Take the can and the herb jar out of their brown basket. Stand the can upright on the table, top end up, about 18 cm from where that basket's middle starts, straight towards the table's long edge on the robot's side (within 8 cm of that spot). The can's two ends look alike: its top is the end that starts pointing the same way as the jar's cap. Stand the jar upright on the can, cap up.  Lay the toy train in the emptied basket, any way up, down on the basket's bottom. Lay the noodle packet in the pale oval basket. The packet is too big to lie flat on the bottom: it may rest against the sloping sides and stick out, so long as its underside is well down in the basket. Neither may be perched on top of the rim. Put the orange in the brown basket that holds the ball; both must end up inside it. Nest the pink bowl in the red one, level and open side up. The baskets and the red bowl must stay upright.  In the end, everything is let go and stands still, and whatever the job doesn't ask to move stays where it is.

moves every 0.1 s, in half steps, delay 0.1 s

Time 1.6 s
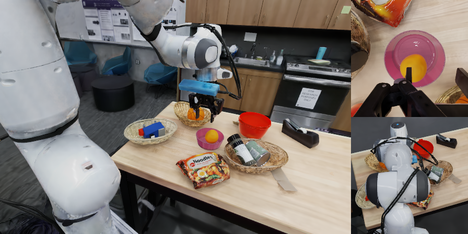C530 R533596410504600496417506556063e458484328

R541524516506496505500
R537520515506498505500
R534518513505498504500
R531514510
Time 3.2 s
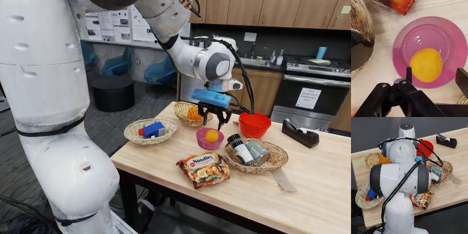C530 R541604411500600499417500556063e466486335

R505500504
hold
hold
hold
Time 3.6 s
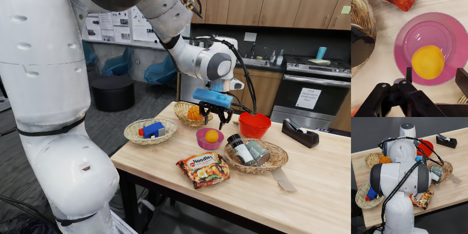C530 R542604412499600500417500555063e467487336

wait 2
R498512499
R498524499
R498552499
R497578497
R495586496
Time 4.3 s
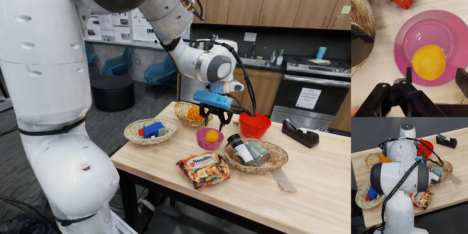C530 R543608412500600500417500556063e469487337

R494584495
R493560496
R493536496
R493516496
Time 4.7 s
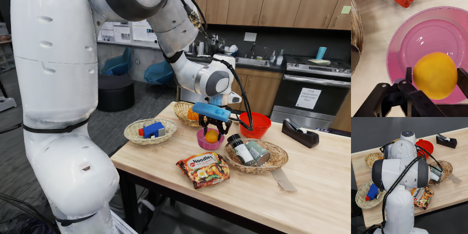C530 R543619412499600499417500556063e473490341

R493506496
R493502496501500498460
R493502496501500498460
R491502495501500498460
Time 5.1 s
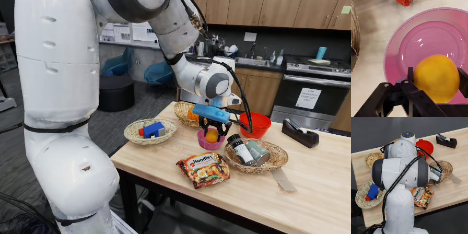C530 R543620412499600500417500556055e473490342

R491502495501500498460
R491502495501500498460
R491502495500500500460
R491500495
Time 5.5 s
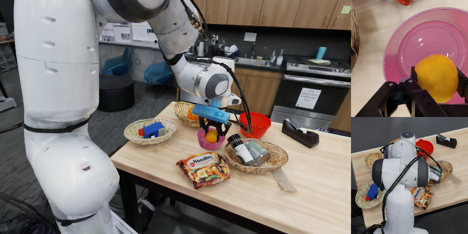C530 R543620412500600500417500556051e473490342

R491500495
R491500495
R493502496
R491490492
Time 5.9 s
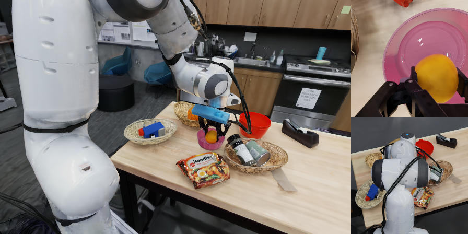C530 R543620412500600500417500556051e473490341

R491478489
R487448481500498500490
R482416475
R477384486500490500490
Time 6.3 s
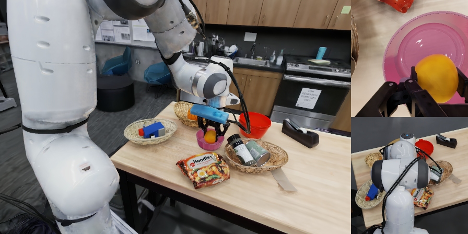C530 R541619411500600500417500555051e471489340

R474362499500484500490
R470362535500474500490
R468372567498468499490
R471398588498466499490
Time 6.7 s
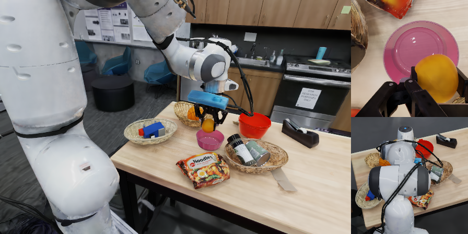C530 R536603412500600501413500548051e464485333

R476422597497468500490
R486440595497472500490
R501460571497480500490
R504468574496480499490
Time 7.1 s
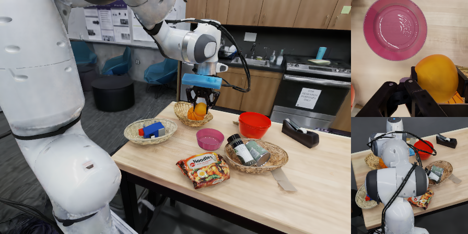C530 R529592424500600502406500535051e461485333

R503472581494478501490
R497470594494476501490
R503474578496480499490
R503478581496480499490
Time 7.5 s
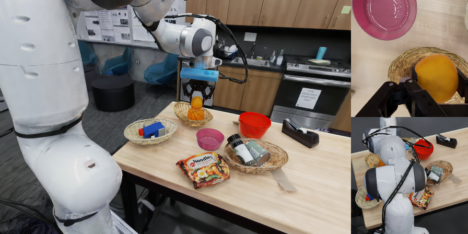C530 R525589434499600502403499525051e463486337

R502480585494478498490
R499480595494474498490
R504482579495480496490
R503490583497480497490
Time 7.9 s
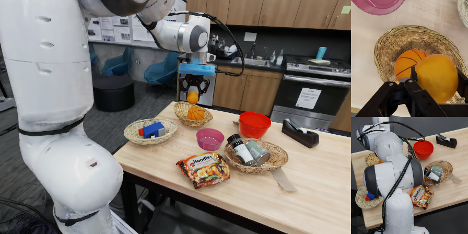C530 R521587445499600502401499515051e465488343

R502496585495478496490
R500500594494474498490
R500520594494472498490
R502536588496470499490
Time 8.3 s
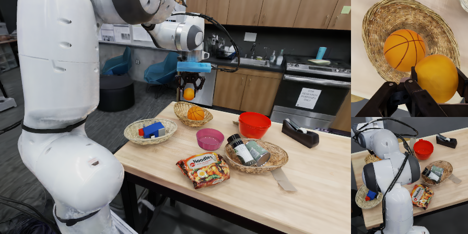C530 R518588455499600502400499504051e468492349

R508544575497472497490
R516546555497476497490
R522540542498482496490
R526532535499484494490
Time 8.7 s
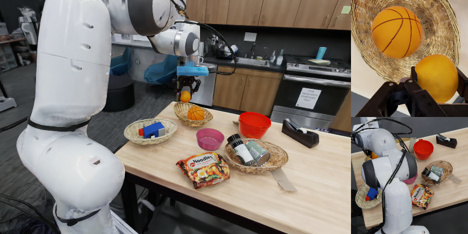C530 R514596463498600500400498491051e471496356

R527524530501488493490
R524518528502488494490
R522512526502490494490
R522510524502492494490
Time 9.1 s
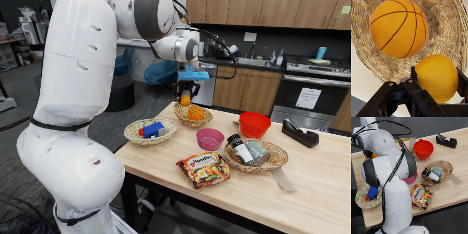C530 R515601464498600499401498485051e473498359

R523510522502492494490
R523512519502492494490
R523512519502494494490
R523508516502496494490
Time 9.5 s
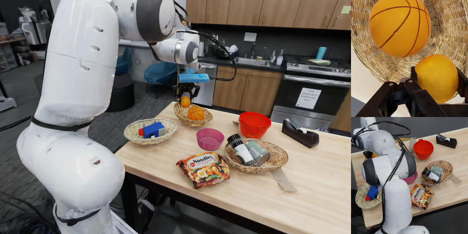C530 R515604465498600500402498482051e473499360

R521502515499496494490
R521498515499496494490
R521494515502498494490
R521492515
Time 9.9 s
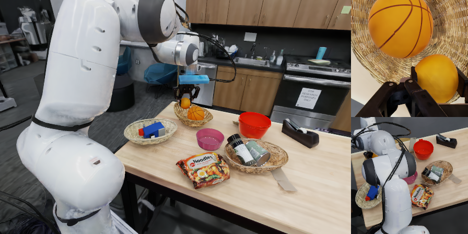C530 R515605465498600499402498481051e474500360

R521492515
R518494513
R517496511
R511498509
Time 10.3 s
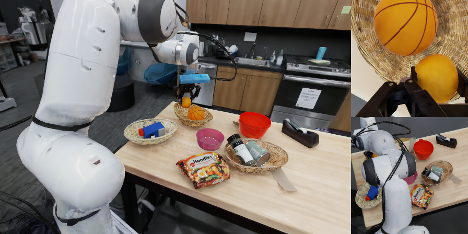C530 R516604466500600500402500480051e474500361

R508500506
R503502503
hold
hold
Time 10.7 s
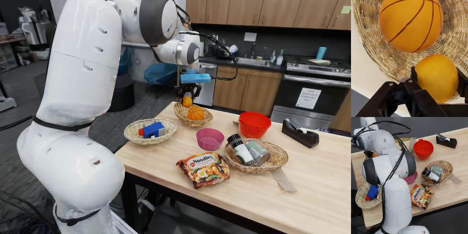C530 R518604467500600501402500480051e474501361

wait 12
R498506499
R497514500
R497536503
R496556505497500500490
R498570506
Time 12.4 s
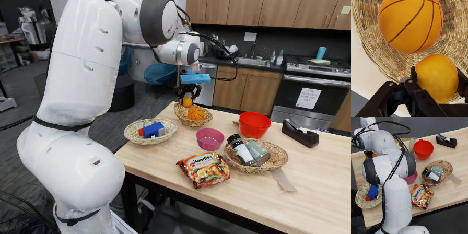C530 R518606467500600500402500480051e475501362

R498574509
R498560509
R499544507
R501526506
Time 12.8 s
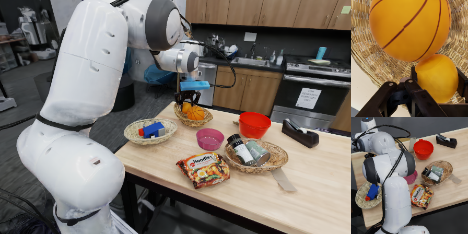C530 R517614467499600499402499480051e476504365

R500514503
R500510503503500497517
R500508503503500497517
R499508502501500498517
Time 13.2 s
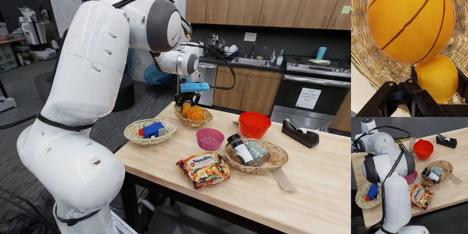C530 R517616468499600499402499480055e477505365

R499510502501500498510
R497510500
R498508499
R498506499
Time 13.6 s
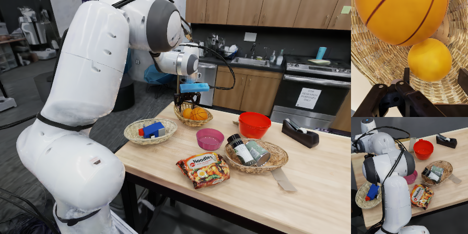C530 R518616468500600500402500480069e477505365

R498504499
hold
hold
hold
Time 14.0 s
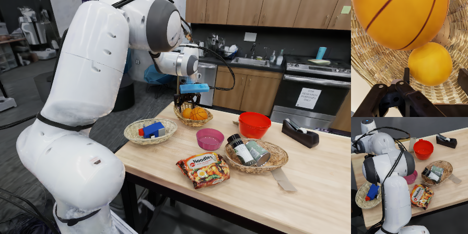C530 R518617468500600500402500480069e477505365

R499488502
R499476502
R499442502
R500410500
R500370497500500500495
R498344493497498500495
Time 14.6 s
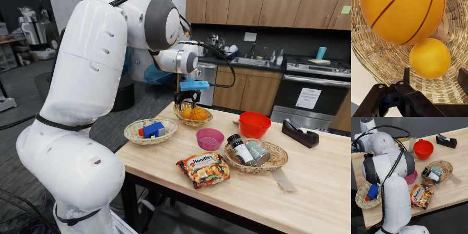C530 R518612469501600501402502480068e475503364

R496350476497498500492
R495366462499496502495
R497414435499494502491
R502454410497494503494
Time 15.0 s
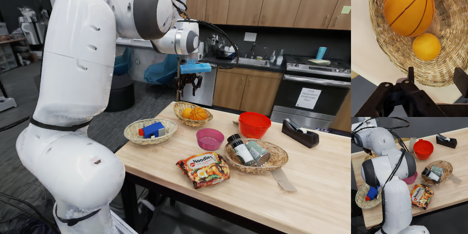C530 R519591467504600502402505480057e472498358

R503484406496492505500
R502502398498492506495
R501510396501492506495
R500514393503492503500
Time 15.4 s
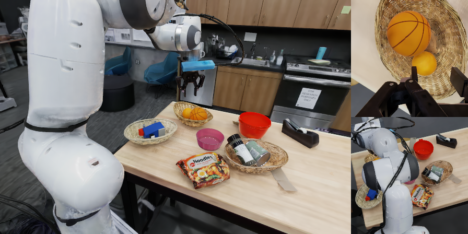C530 R520589456505600499402505479049e469493351

R497506417503492503500
R497506414503492503495
R496506411503492503495
R501508402504492501500
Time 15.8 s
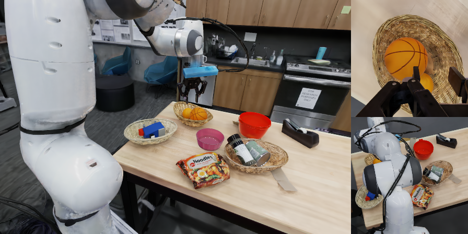C530 R522592444506600499403505478044e465489344

R500504422506494502500
R500504419506494502494
R499506413506492502494
R501510405504492501500
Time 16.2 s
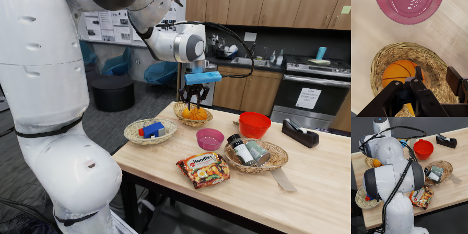C530 R523595432506600499403506477038e462486337

R500506422504492501500
R499506421504492501495
R500508422504492501495
R501510420504494501500
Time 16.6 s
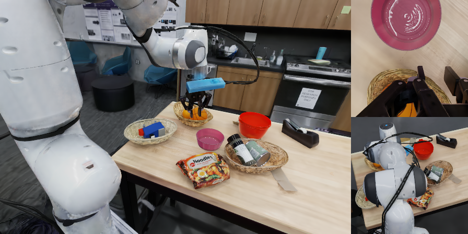C530 R524597421507600499403507476033e458484331

R501508430504494501500
R500508440504494501500
R500508453504494501500
R499510460504494501500
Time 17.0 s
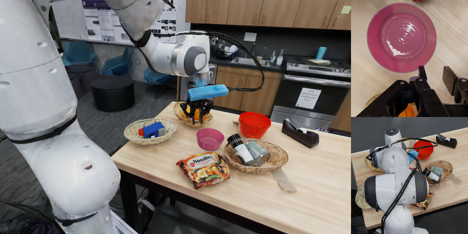C530 R525600411508600500403507475031e455483326

R501508467504494501500
R502506473504494501500
R502502476504494501500
R504504480504494501500
